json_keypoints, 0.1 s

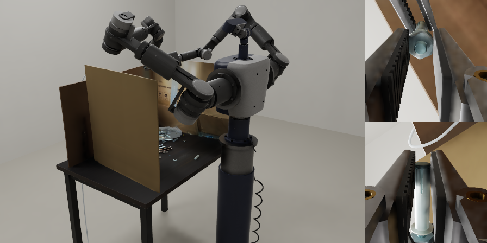R 593 -20 478, 53 82 -20, -54 15 -83, 10. L 552 22 512, 68 -50 -54, -31 46 -83, 15. Camera -712 1445 870, 55 -76 -34, -81 -59 0
{"right": {"points": [529.4, -118.3, 501.9, 601.2, -21.7, 490.2, 585.1, -17.3, 465.4]}, "left": {"points": [470.7, 81.7, 576.1, 546.9, 30.3, 497.0, 558.0, 13.9, 526.2]}}

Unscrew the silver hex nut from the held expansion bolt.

{"right": {"points": [530.0, -118.4, 502.5, 599.3, -21.2, 486.4, 588.6, -18.4, 469.8]}, "left": {"points": [470.5, 82.1, 576.0, 547.0, 23.6, 503.8, 558.0, 21.1, 520.3]}}
